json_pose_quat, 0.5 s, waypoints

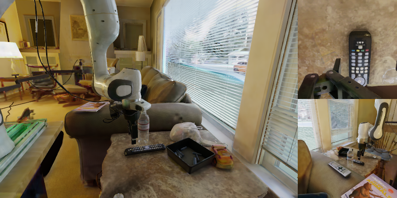R 456 179 81, 0 0 -100, -4 100 0, 88. Camera 366 -473 483, 24 93 -28, 97 -25 2
{"arm": {"position": [0.456, 0.179, 0.081], "rotation": [0.001, 0.019, -1.000, -0.001], "gripper": 0.088}}

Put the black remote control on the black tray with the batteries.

{"arm": {"position": [0.463, 0.179, 0.015]}}
